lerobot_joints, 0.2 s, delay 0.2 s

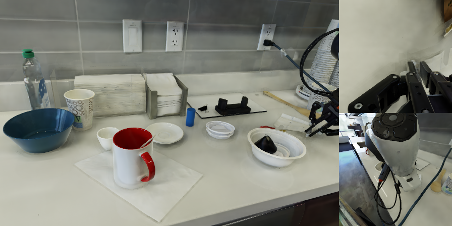R joints -25 11 -14 -143 80 159 -28, 395 -310 27, 47 5 -88, 88 9 47, 11. Camera 213 495 401, 66 -60 -45, -64 -76 6
{"j1.pos": -24.8, "j2.pos": 11.5, "j3.pos": -14.2, "j4.pos": -142.9, "j5.pos": 80.3, "j6.pos": 158.5, "j7.pos": -28.1, "grip.pos": 13}

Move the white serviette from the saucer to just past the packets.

{"j1.pos": -25.4, "j2.pos": 10.6, "j3.pos": -13.4, "j4.pos": -143.5, "j5.pos": 80.5, "j6.pos": 159.1, "j7.pos": -28.2, "grip.pos": 0}
